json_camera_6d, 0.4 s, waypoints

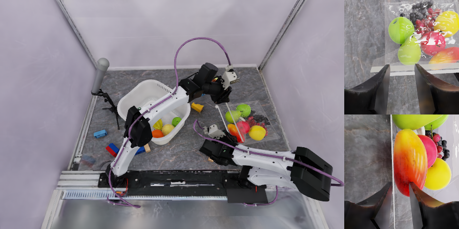R 302 119 819, 41 -50 76, 61 -47 -64, 25. L 259 -84 768, 90 8 42, 16 85 -51, 33. Camera 853, -3 -50 -87
{"right": {"position": [0.302, 0.119, 0.819], "rotation": [-0.675, -0.730, -0.108, 0.611, -0.471, -0.637], "gripper": 0.025}, "left": {"position": [0.259, -0.084, 0.768], "rotation": [0.399, -0.527, -0.750, 0.159, 0.846, -0.509], "gripper": 0.033}}

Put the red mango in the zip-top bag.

{"right": {"position": [0.301, 0.125, 0.829], "rotation": [-0.662, -0.742, -0.106, 0.633, -0.477, -0.609], "gripper": 0.025}, "left": {"position": [0.258, -0.086, 0.766], "rotation": [0.395, -0.528, -0.752, 0.158, 0.845, -0.510], "gripper": 0.034}}
